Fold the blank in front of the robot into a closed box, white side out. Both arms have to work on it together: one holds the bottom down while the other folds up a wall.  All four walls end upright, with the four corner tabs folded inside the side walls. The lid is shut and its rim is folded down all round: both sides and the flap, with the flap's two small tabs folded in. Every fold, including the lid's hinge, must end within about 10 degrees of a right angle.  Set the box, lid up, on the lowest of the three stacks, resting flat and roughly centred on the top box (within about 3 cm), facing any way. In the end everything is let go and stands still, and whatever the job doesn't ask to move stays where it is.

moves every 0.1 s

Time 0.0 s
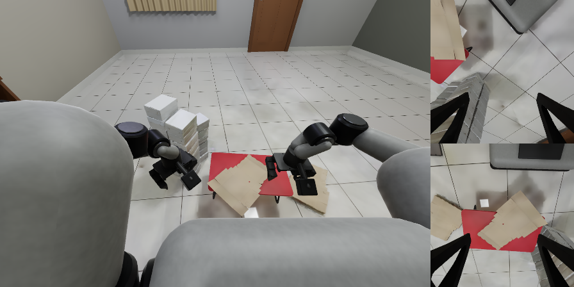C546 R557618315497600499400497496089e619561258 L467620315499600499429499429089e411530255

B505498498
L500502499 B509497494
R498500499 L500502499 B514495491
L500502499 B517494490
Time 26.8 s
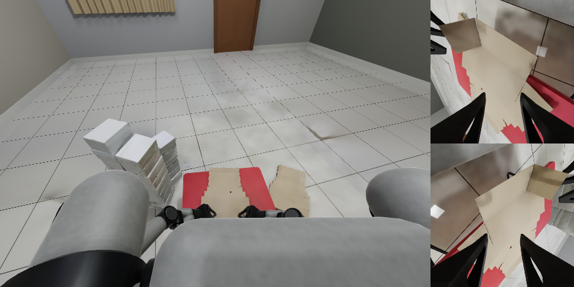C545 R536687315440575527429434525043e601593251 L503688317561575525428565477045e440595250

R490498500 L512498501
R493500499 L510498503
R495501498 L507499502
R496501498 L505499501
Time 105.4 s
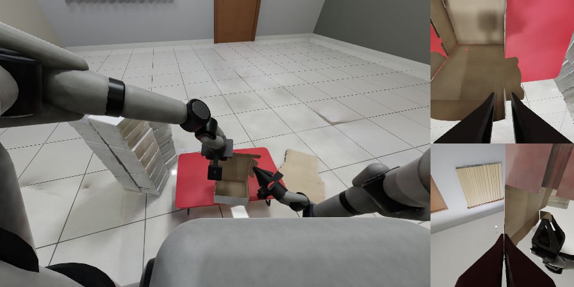C545 R539625341436480574425495434001e591568287 L502613342502596528400500510021e437514291

L497487496
L498473491
L507476496501492498500
L515487503502484496500
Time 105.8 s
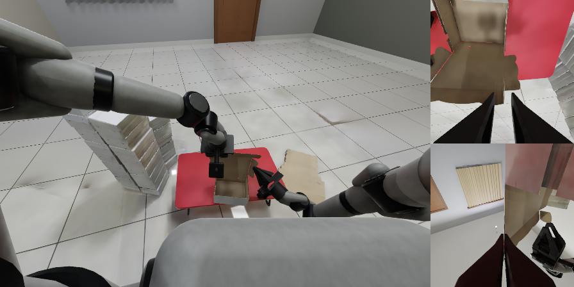C545 R539625341436480574425495434001e591568287 L502606341501596528400501501021e436511289

L518498502500481495500
L522500497499483494500
L523499498499483493500
L522499498499482494500
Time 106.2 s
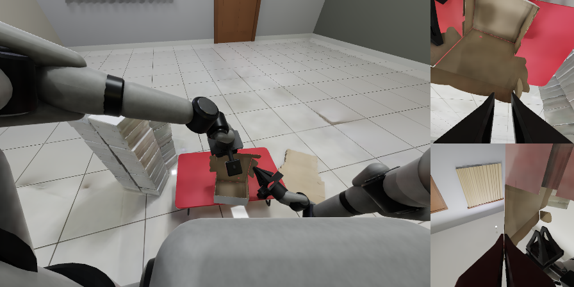C545 R539625341436480574425495433001e591568287 L509606342501596528404509474021e437514291

L522500499499482494500
L523500498500482494500
L523500497499482494500
L523499497499482494500
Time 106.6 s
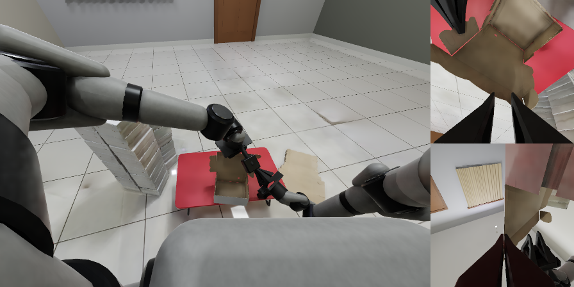C545 R539625341436480574426495433001e591568287 L516606343501596528416516448021e441519296

L524499498499483494500
L523500497499483494500e513520514
L523500497499482494500e515522514
L523500496499482494500
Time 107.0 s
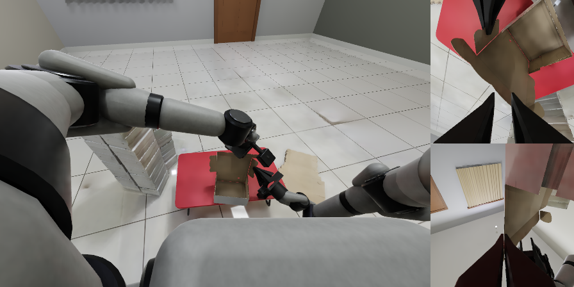C545 R539625341436480574426495433001e591568287 L523606343501596529434522428021e446527301

L524499497499483494500
L524499497499482494500
L523500498499482494500
L523500498499482494500
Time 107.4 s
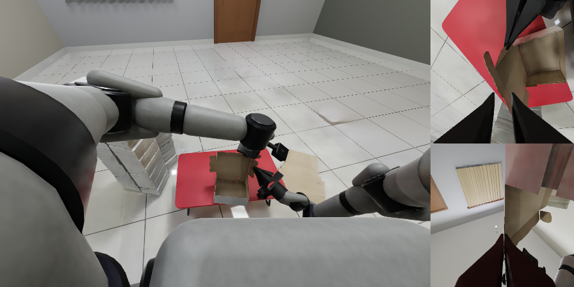C545 R539625341436480574426495433001e591568287 L531606343501596528457525413021e454534305

L522500499499484494500
L519499499500487495500
L515499499500489496500
L510499499500494497500
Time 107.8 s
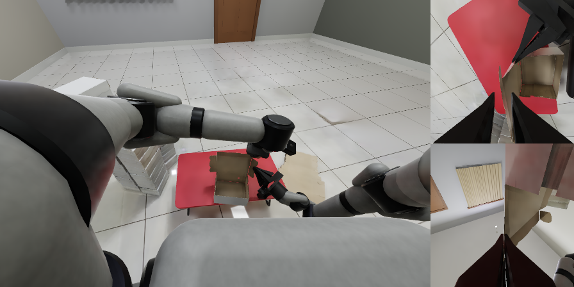C545 R539625341436480574426495433001e591568287 L536606342501596527475527407021e461540308

L509499500500495498500
L508499500500494498500
L510498500501494498500
L509498500501495498500
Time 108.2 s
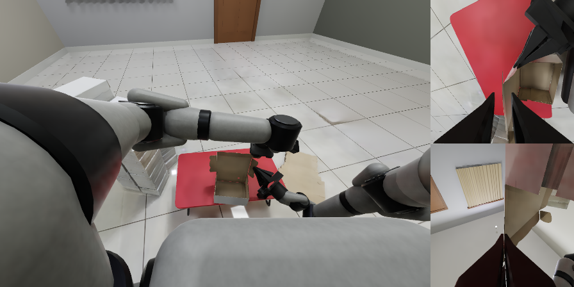C545 R539625341436480574426495433001e591568287 L538606343501596527482527405021e464542308

L508498501500494498500
L508497501500494498500
L508498500501496498500
L506499499
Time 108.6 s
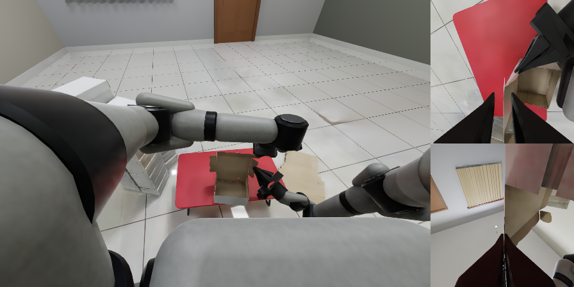C545 R539625341436480574426495433001e591568287 L540606343501596528489528404021e467544309

L502499500
L501498501
L501498501
L501498501
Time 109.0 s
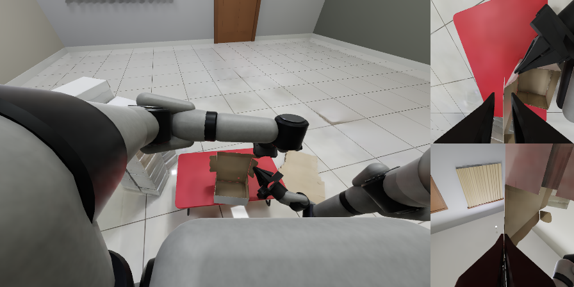C545 R539625341436480574426495433001e591568287 L540606343502596528490528405021e467545309

L502498501
L502498500
hold
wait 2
L500504501499500500500
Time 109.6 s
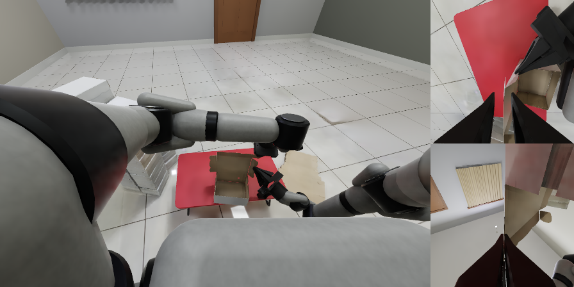C545 R539625341436480574426495433001e591568287 L541606343502596528490528404021e467545309

L500510502
L500515503498501500500
L501516502497502500500
L501509501498501500495
